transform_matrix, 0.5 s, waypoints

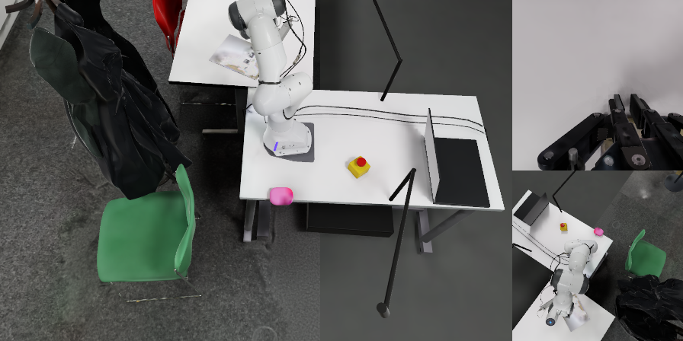R 36 -546 14, -23 9 -97, 40 91 -1, 15. Camera 47 970 1611, 3 -45 -89, -100 -6 0
matrix: -0.885 0.404 -0.233 0.036 0.394 0.915 0.089 -0.546 0.249 -0.013 -0.968 0.014; gripper: 0.015

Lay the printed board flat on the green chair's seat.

matrix: -0.886 0.397 -0.240 0.061 0.384 0.918 0.100 -0.547 0.260 -0.003 -0.966 -0.002; gripper: 0.014
